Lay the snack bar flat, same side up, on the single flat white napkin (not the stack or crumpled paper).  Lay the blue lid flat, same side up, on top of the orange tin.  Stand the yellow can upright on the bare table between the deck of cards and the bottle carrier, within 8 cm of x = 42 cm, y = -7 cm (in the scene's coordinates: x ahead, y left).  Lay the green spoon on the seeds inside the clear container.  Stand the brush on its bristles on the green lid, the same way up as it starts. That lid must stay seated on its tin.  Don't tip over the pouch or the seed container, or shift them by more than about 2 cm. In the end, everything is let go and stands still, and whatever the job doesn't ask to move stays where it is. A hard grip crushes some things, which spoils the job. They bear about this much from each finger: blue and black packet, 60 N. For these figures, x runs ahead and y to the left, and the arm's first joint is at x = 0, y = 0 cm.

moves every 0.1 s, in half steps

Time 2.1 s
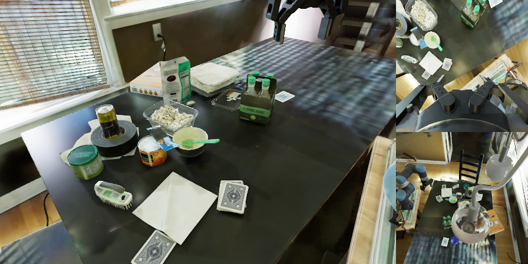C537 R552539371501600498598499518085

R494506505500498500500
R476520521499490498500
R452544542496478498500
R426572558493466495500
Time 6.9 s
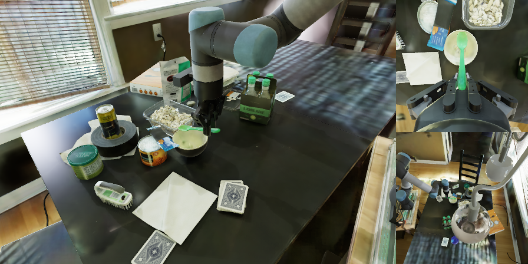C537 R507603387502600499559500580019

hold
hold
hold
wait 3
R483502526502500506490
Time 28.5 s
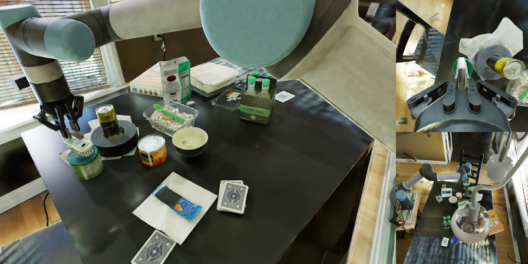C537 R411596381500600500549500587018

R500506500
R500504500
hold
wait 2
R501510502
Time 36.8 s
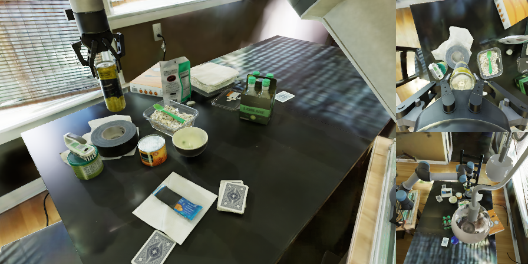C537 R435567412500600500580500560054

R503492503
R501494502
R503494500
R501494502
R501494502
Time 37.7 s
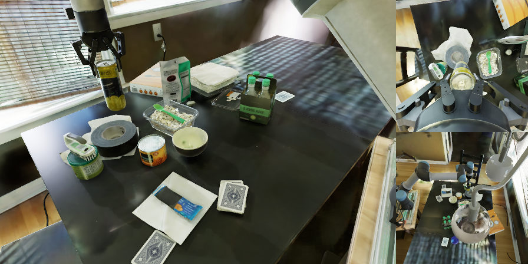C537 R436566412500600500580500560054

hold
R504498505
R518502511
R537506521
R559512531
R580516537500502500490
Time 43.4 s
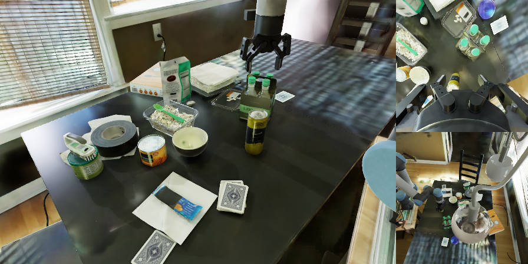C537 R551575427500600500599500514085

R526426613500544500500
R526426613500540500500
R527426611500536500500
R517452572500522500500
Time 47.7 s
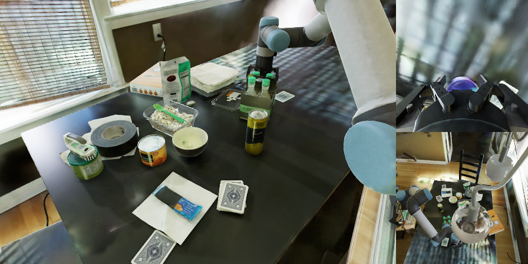C537 R574634512500600500593500462085

R502508499
R500506500
R500500500
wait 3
R499496498
R499494496
R498494494
R496494493
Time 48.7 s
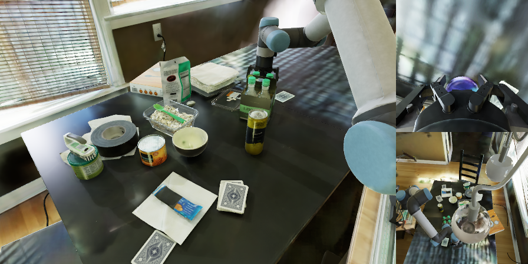C537 R574634511500600500593500462085

R496494493
R496494493
R496494493
R493494492
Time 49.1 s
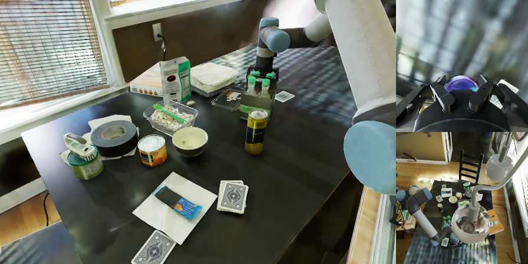C537 R574634510500600500593500462085

R493494492
R493494492
R493494492
R493494492
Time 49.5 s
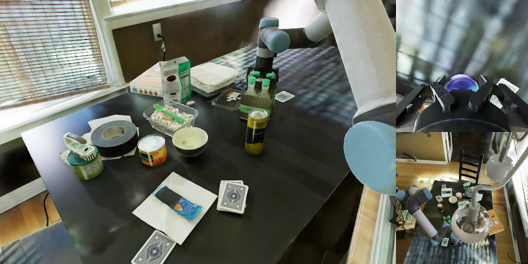C537 R574634510500600500593500462085

R493494492
R492494491
R492494491
R493494492
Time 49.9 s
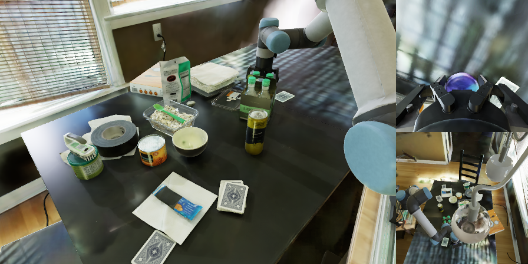C537 R574634509500600500593500462085

R495494494
R493494495
R495494497
R495494497
R495494497
R495494497
R496494498
R496494498
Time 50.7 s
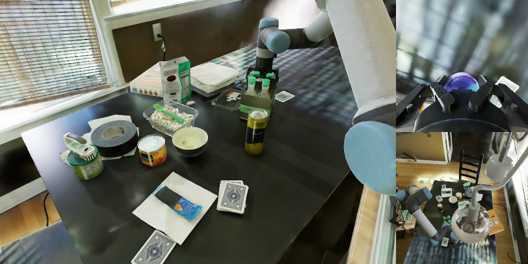C537 R573634508500600500593500462085

R496494498500500500488
R496494498500500500488
R496496498500500500489
R499498498500500500492
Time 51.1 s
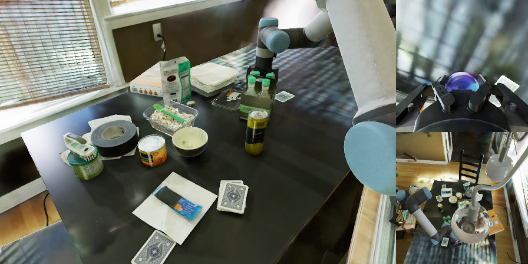C537 R573634508500600500593500462081

R499498498500500500492
R500498500500500500492
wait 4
R498478501
R498458501
R498442501
R501442502
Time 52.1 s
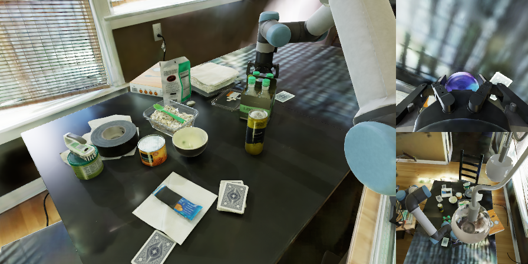C537 R573627508500600499593500462081

R483420486501484502490
R464398470501468502490
R451380458501456502490
R452382457502456499490
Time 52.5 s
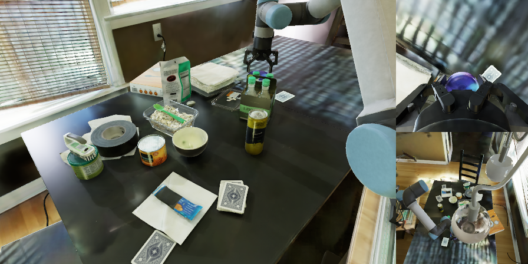C537 R568611503500600500597500477081

R452382454502456499490
R452384454500456500490
R452384454500456500490
R451384455500456500490
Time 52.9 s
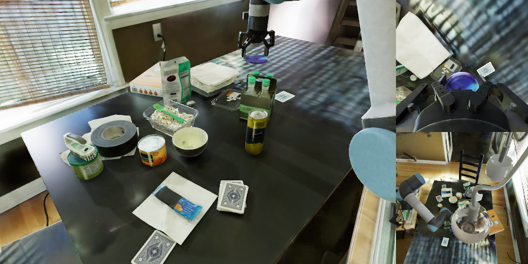C537 R558588494500600500600500508081

R451382455500456500490
R452382457500456500490
R469424474500472500490
R487466490503488500490
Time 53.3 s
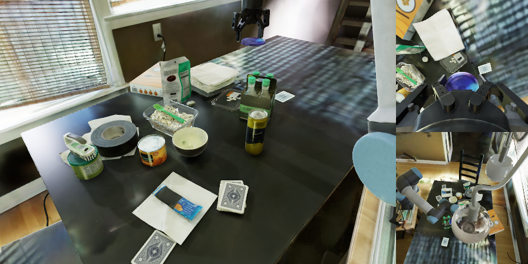C537 R550570487500600499595500531081

hold
hold
hold
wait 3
R482508494500498500490
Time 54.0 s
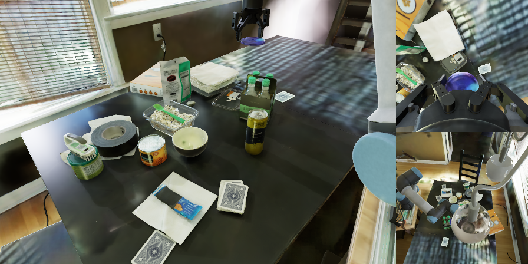C537 R550570487500600500595500531081

R428528475500494500490
R354556438499488498490
R285586395499482498490
R245606348497478500490
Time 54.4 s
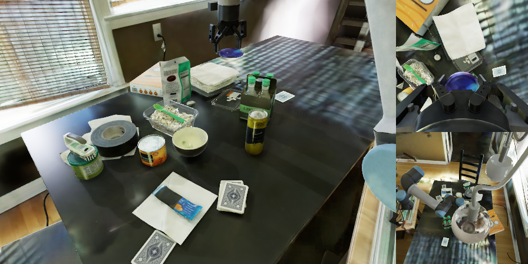C537 R522580474500600501592500539081

R328576389498484501490
R326582362497484500490
R310596320499480498490
R333586337499482498490
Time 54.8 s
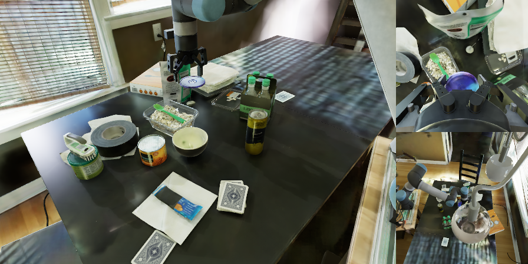C537 R487595446500600500587500549081

R357582328500482500490
R367584309500482500490
R385574330499486498490
R416562351499488498490
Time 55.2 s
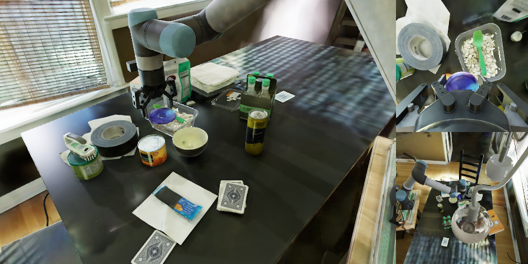C537 R465606417499600500582500557082

R436554370499490498490
R438556366499488498490
R476530439
R497516481
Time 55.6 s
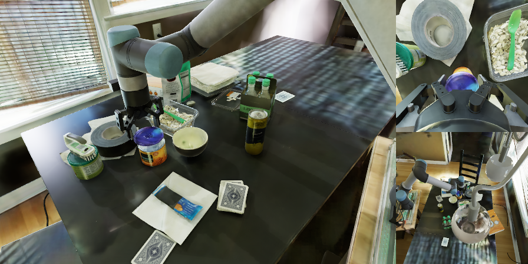C537 R456612400500600500579500562082

R503510497
R503510497
R502506499
hold
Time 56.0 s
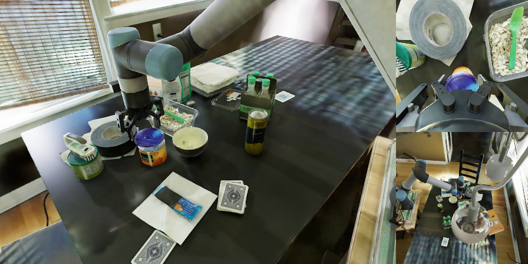C537 R456613399500600500579500562082

hold
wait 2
R502510499
R502518499
R502520499
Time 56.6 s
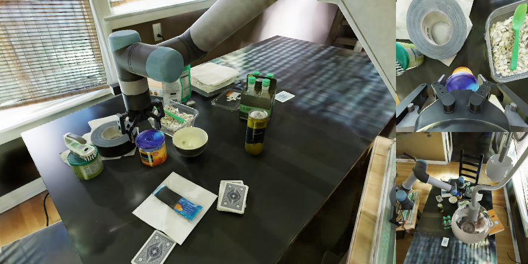C537 R457615399500600500579500562082

R500516500
R500512500
R500510500
R500504500500500500514
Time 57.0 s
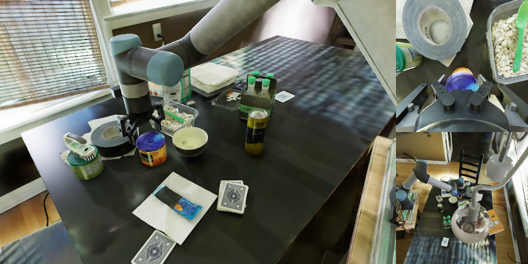C537 R457618399500600500579500562082

hold
hold
hold
hold
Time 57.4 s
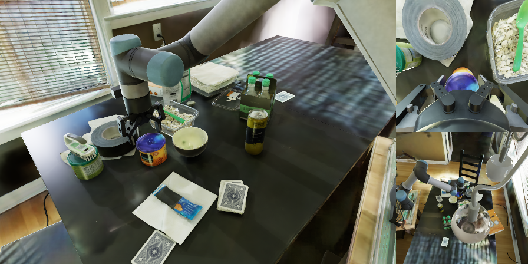C537 R457618399500600500579500562085

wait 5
R498490501
R497480505
R494442508
R492406509
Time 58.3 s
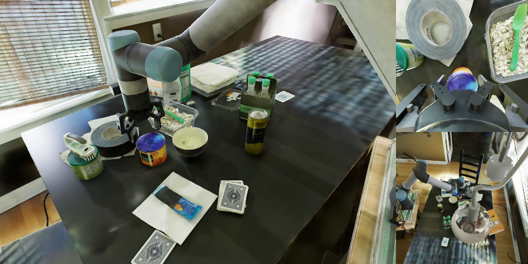C537 R456613400501600499579500562085

R492376509
R494368508
R495410507
R497454505
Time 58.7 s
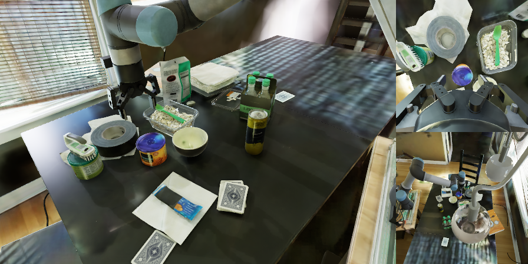C537 R455595400501600499579500562085

R498490504
R500490503
R500494503
R500496503
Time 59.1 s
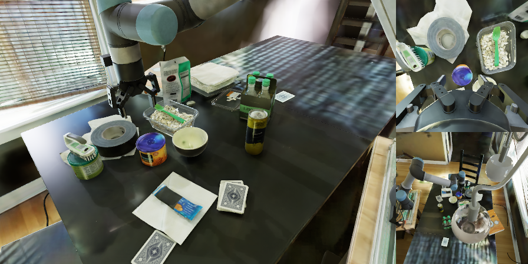C537 R455594401500600500579500562085

R500498500
hold
hold
hold
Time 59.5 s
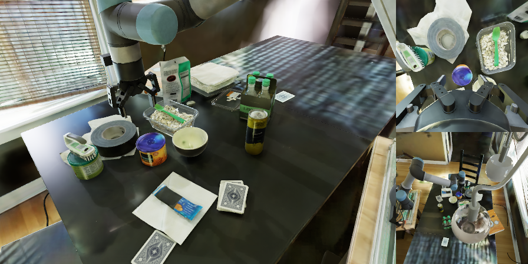C537 R455594401500600500579500562085

hold
hold
hold
hold
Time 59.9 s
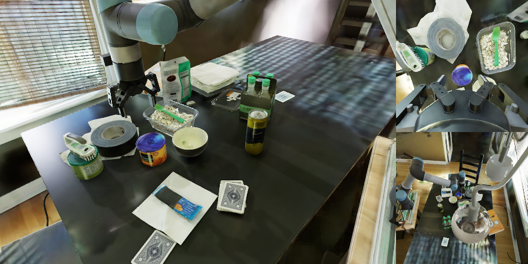C537 R455594401500600500579500562085

hold
hold
hold
hold
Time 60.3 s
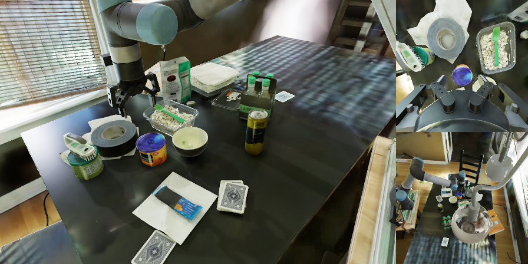C537 R455594401500600500579500562085

done
